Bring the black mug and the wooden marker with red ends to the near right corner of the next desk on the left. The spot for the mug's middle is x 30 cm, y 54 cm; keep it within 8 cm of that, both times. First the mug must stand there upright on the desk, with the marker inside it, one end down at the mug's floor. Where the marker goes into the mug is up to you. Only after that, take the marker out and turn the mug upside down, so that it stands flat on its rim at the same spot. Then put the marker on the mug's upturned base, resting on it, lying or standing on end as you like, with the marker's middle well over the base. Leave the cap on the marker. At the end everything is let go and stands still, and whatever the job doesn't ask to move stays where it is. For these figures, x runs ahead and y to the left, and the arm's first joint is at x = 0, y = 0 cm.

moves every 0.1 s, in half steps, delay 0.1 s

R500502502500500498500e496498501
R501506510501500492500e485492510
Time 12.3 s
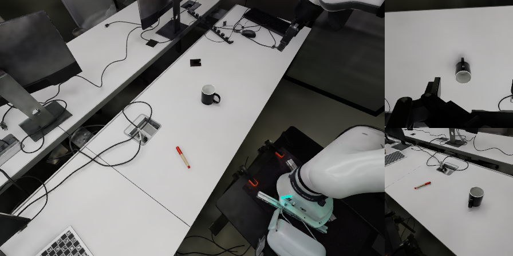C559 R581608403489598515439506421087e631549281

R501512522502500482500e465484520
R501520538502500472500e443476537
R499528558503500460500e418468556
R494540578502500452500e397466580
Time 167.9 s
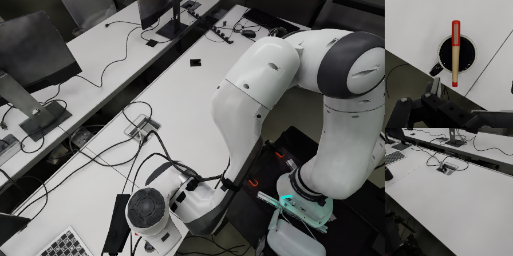C559 R468682266487599500503500600087e561562327

hold
hold
hold
hold
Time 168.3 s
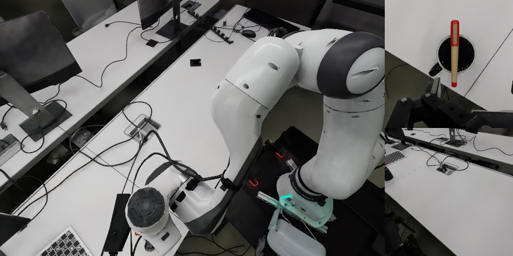C559 R468682266487599500503500600087e561562327

done
